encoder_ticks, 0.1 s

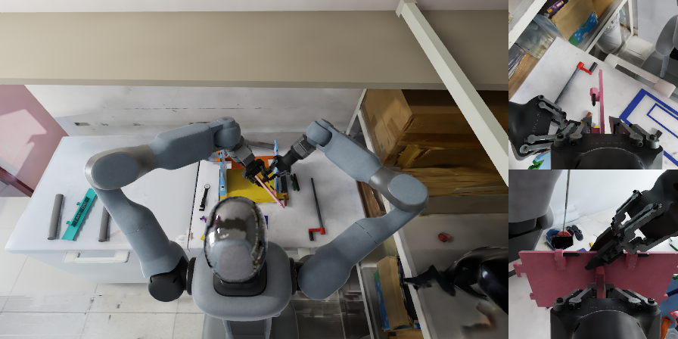R joints 62 39 -90 93 58 26 -73, 402 -76 251, -25 67 -69, 65 65 39, 12. L joints 93 71 -78 -99 -69 -12 58, 364 -75 280, -11 -44 -89, -57 76 -31, 28. Camera -174 -43 1177, 56 1 -83, 1 -100 -1
2758,2486,1022,3110,2709,2347,1219,12,3103,2854,1158,919,1269,1909,2706,28

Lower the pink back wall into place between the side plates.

2758,2486,1022,3110,2709,2347,1219,0,3108,2859,1158,914,1272,1911,2697,28
